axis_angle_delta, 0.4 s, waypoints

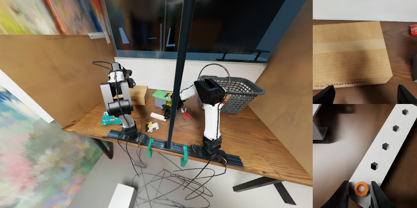R 244 51 38, -23 58 -78, 94 35 -2, 25. L 329 374 278, 81 1 -58, 1 -100 0, 69. Camera -296 9 621, 76 17 -63, 22 -98 0

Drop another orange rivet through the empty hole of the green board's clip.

right position: 0.1 0.0 0.2; rotation: -0.35 -0.94 0.05 0.4; gripper: 1.1
left position: 0.0 0.0 0.0; rotation: 0.61 -0.75 0.25 0.1; gripper: 7.0
